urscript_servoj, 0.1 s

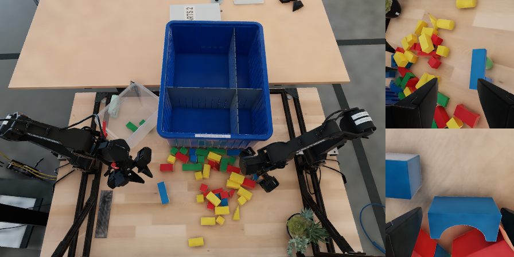R joints 13 85 37 -34 2 159, -45 -226 19, 0 13 -99, -84 -54 -7, 72. L joints -15 56 47 -38 7 57, -98 188 206, -30 -63 -72, -34 77 -54, 37. Camera -304 22 1037, 42 0 -91, -2 -100 -1
servoj([0.2189, 1.4763, 0.6380, -0.6017, 0.0340, 2.7738]) # right
rq_move(25) # right
servoj([-0.2654, 0.9708, 0.8239, -0.6606, 0.1224, 0.9993]) # left
rq_move(136) # left

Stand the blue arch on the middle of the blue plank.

servoj([0.2189, 1.4790, 0.6403, -0.6067, 0.0329, 2.7742]) # right
rq_move(152) # right
rq_move(137) # left
